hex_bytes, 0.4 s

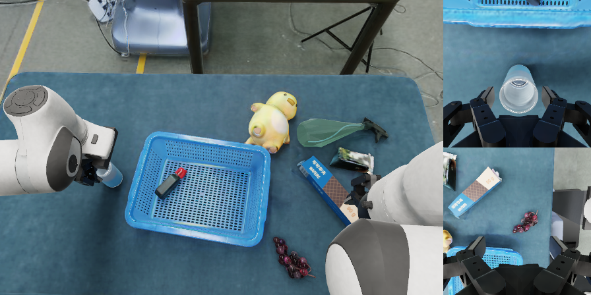R 227 551 85, -1 100 0, -6 0 -100, 85. L -323 744 276, -1 100 2, -13 2 -99, 64. Camera 858, -1 92 40, 100 1 0

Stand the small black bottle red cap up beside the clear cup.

800800800800800800004B0B7F975779A68E3D8575
